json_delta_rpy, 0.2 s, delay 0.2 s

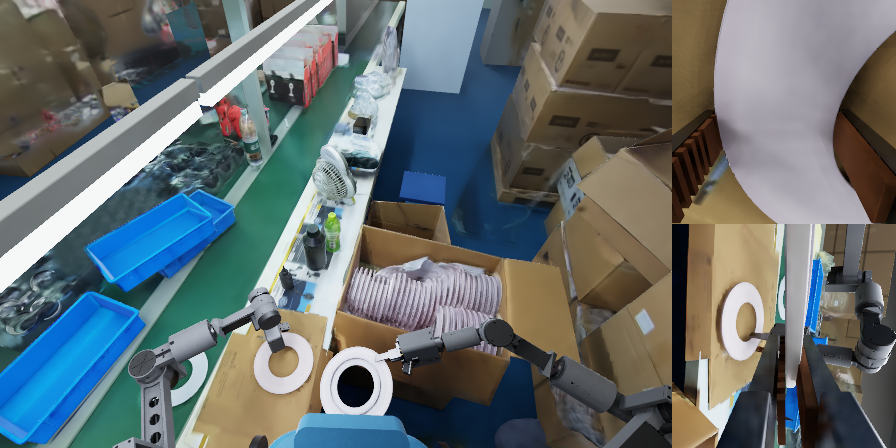R 280 -82 223, -13 93 -34, -5 34 94, 4. L 406 250 23, 0 -1 -100, -89 -45 0, 48. Camera -43 10 1081, 69 4 -72, 3 -100 -2

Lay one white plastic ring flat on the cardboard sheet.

{"right": {"grip": 0.00}, "left": {"position": {"x": 0.7, "y": -0.5, "z": 0.1}, "rotation": {"roll": -0.2, "pitch": -0.1, "yaw": -0.1}, "grip": 0.98}}
